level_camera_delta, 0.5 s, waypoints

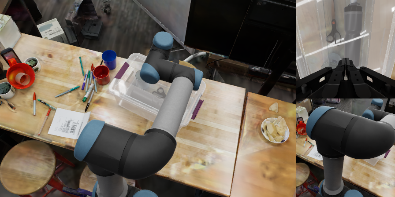R 28 1054 683, -10 99 5, -47 0 -88, 1. Camera 1270, 0 88 48, 100 0 0

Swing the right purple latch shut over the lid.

R675506408507500511499
